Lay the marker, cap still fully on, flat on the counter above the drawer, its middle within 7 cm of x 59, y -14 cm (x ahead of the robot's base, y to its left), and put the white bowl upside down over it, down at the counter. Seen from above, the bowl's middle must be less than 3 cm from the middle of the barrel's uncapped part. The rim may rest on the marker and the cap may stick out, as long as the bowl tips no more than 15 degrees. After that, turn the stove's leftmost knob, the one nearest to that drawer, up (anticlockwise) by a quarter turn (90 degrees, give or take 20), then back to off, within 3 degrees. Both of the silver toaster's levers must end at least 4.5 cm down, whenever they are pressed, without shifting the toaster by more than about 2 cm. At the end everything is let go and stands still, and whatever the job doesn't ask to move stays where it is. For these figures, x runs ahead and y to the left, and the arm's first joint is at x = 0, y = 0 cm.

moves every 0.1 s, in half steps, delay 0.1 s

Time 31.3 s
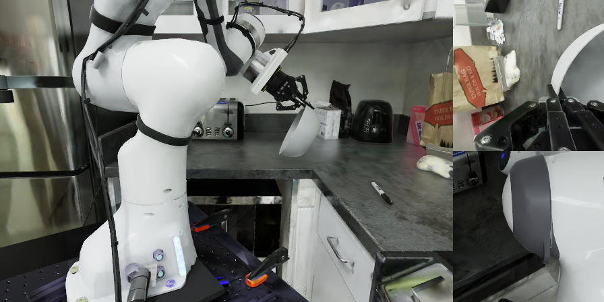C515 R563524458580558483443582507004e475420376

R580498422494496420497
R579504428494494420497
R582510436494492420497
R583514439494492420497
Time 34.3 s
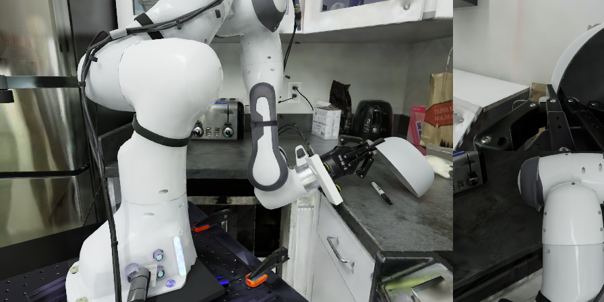C515 R598539421584448485552585491004e506462423

hold
hold
hold
R500498500499500502540
R500498500499500502540
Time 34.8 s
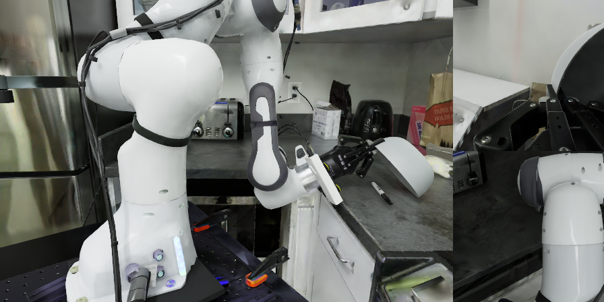C515 R598539421584448485552585491005e506462424

R498500499500500504540
R497504501499500506540
R498514499503500521540
R500524500506500537540
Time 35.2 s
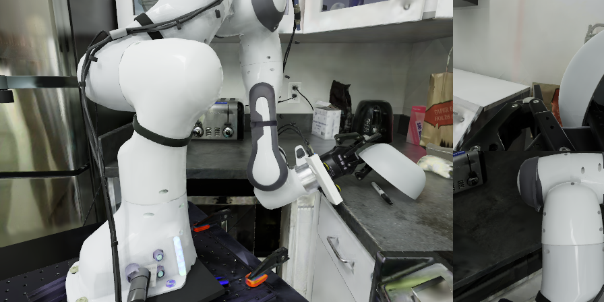C515 R598539421584448485551585491038e505461423

R502534501508500554540
R501534503509500565536
R495532504511498571527
R490528502510498573517
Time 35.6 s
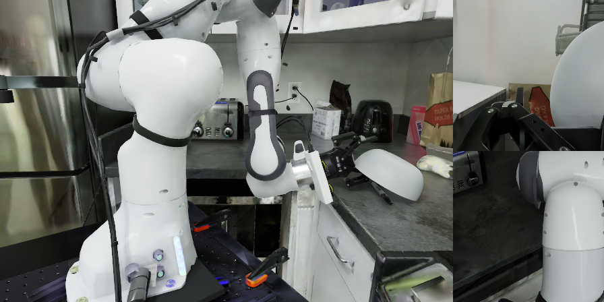C515 R598545421592465483535594494071e503455420

R485528499510498573508
R483528498510498573500
R487530498511496571500
R494530499509494570500
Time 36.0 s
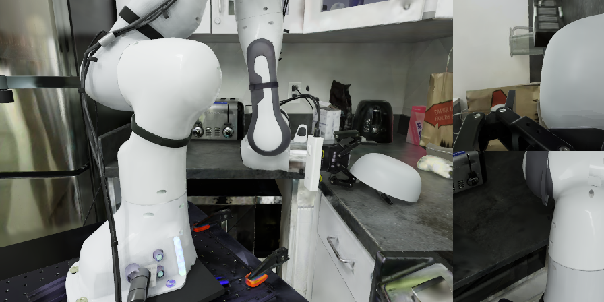C515 R597553422598505480495600502088e499439405

R498532499508494567500
R501532498508494563500
R490524502506494550500
R481516506503494538500
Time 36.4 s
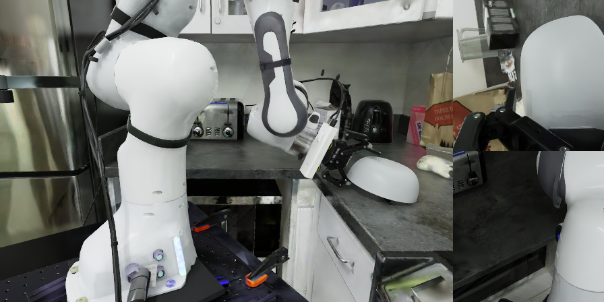C515 R596559421592535482466594508088e497431394

R468510510502496528500
R458506512500496522500
R450502510500496518500
R444498509498496513500
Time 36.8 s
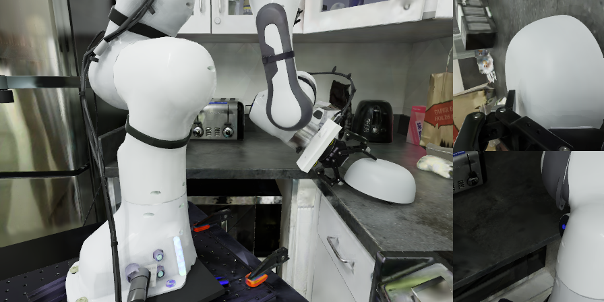C515 R591563423585551484450586511088e496429389

R443492507498496508500
R444488508497496505500
R459486506
R474484502
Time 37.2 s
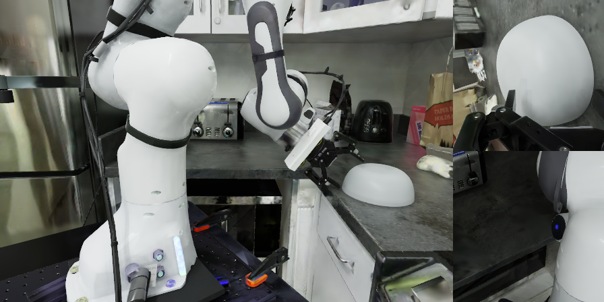C515 R584564424582555485447584512088e494428388

R487484498
R495484497
R499486497
R501486498
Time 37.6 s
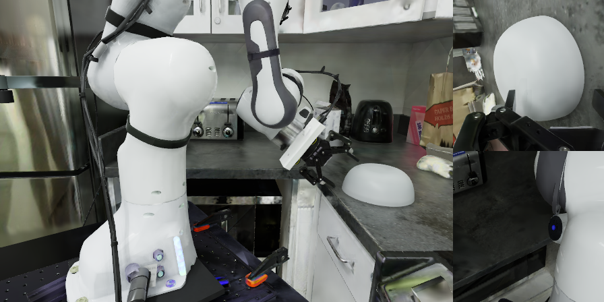C515 R581564424582555485446583512088e492427387

R501486498
R499490497
R499494497
hold
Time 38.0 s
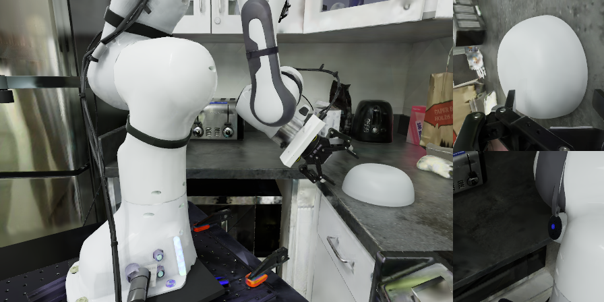C515 R581562425582555485446584509088e491426386

hold
R503502499
R503502499
hold
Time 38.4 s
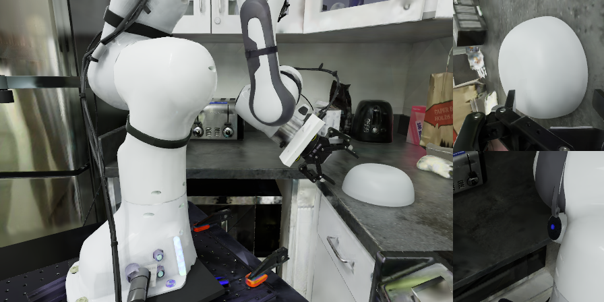C515 R581562424582555485446584509088e491426386

hold
hold
hold
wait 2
R499492502503500508460
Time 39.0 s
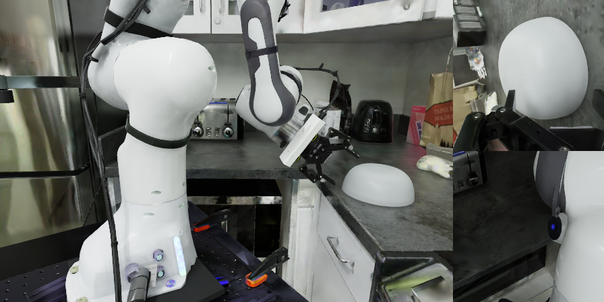C515 R581562424582555485446584509088e491426386

R494482504503500517460
R486458502509500536460
R479434498514502552470
R482422473520510562479
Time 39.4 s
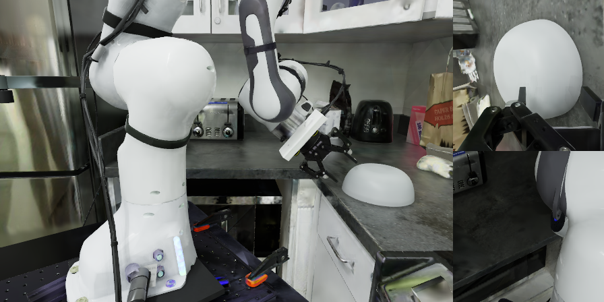C515 R579561424575564483437577511061e489424382

R486424452524514559489
R488446453520512544500
R484466435519516541500
R479488449514512530500
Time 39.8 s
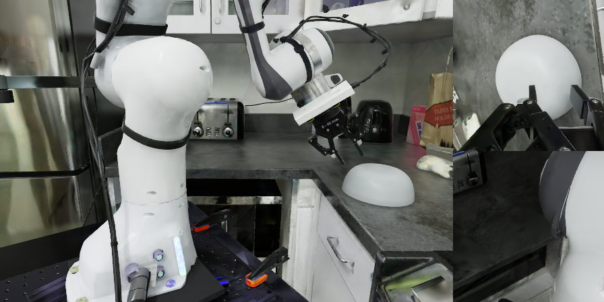C515 R579550418552584484420555524045e482420370

R482492435516520535500
R487494451513516527500
R490490427517524533500
R487486406518532539500
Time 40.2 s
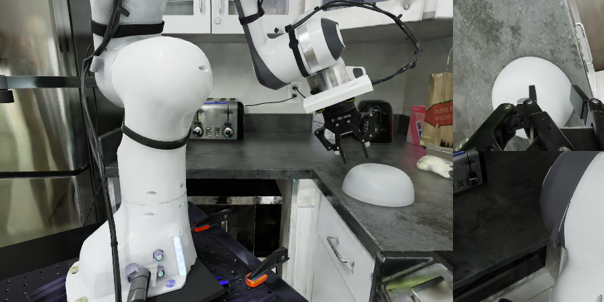C515 R577549409535592486415538536045e478419364

R484490377526542533500
R483492361532548521500
R477500347536554505500
R468510338539560493500
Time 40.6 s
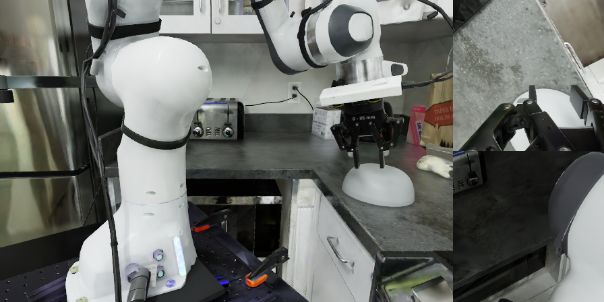C515 R577548394519598492419521554045e476419358

R464514338541564485500
R462516341544566480500
R465514345543566477500
R469512345543566477500
